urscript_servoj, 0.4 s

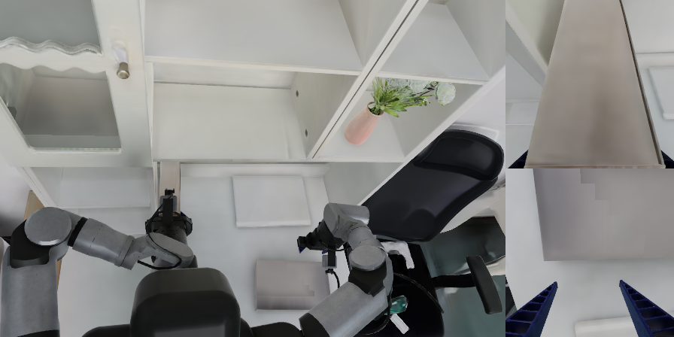R joints -70 -81 97 -64 64 -59 -92, 328 -508 73, -16 1 -99, 10 100 0, 85. L joints -97 33 -84 -121 38 99 -24, 422 -8 254, 79 0 -61, -1 -100 0, 56. Camera 3 3 1257, 48 -24 -84, -12 -97 21
servoj([-1.2191, -1.4137, 1.6958, -1.1251, 1.1245, -1.0365, -1.6041]) # right
rq_move(45) # right
servoj([-1.6909, 0.5707, -1.4629, -2.1184, 0.6623, 1.7309, -0.4169]) # left
rq_move(117) # left

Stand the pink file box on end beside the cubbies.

rq_move(47) # right
servoj([-1.7466, 0.5675, -1.5386, -2.1122, 0.6906, 1.6766, -0.4829]) # left
rq_move(218) # left
